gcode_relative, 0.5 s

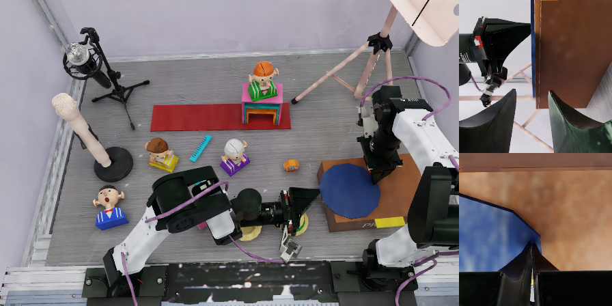R 226 -329 99, 2 -3 -100, 8 -100 3, 0. L 185 -174 88, 6 -100 -1, 1 1 -100, 32. Camera -167 13 957, 49 3 -87, -2 -100 -4

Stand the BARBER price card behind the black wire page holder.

T2 G91 G1 X0.4 Y-12.6 Z-3.0 A0.0 B0.0 C0.0 S32.0
